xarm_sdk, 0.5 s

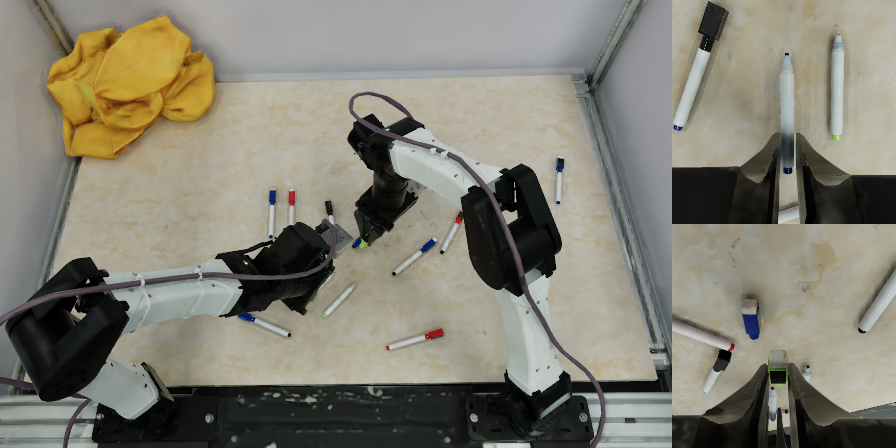R 320 -58 58, -2 5 -100, -68 -73 -2, 12. L 217 52 43, 42 -40 -82, -70 -71 -1, 8. Camera -162 -22 975, 48 3 -87, 0 -100 -3
right.set_servo_cartesian([319.9, -57.8, 58.0, -178.6, 2.6, -43.1])
right.set_gripper_position(122)
left.set_servo_cartesian([217.1, 52.0, 43.0, -179.1, -35.2, -45.0])
left.set_gripper_position(79)

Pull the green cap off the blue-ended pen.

right.set_servo_cartesian([315.6, -60.7, 49.5, -180.4, 5.0, -43.2])
right.set_gripper_position(0)
left.set_servo_cartesian([230.0, 62.6, 26.0, -180.2, -43.5, -42.8])
left.set_gripper_position(0)
